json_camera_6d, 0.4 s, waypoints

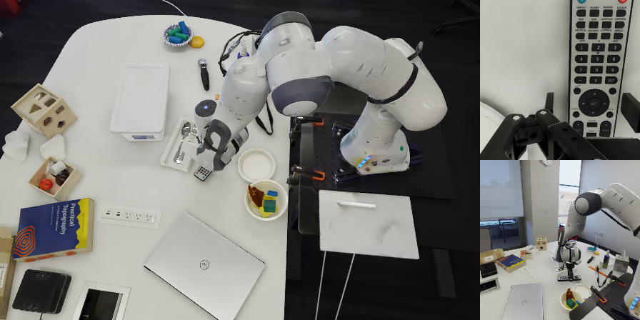R -92 -6 1301, 3 44 90, -80 -53 29, 70. Camera 1176, 1 -45 -89
{"arm": {"position": [-0.092, -0.006, 1.301], "rotation": [-0.599, 0.725, -0.340, -0.800, -0.526, 0.287], "gripper": 0.070}}

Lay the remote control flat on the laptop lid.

{"arm": {"position": [-0.099, -0.003, 1.304], "rotation": [-0.589, 0.718, -0.371, -0.808, -0.525, 0.267], "gripper": 0.029}}
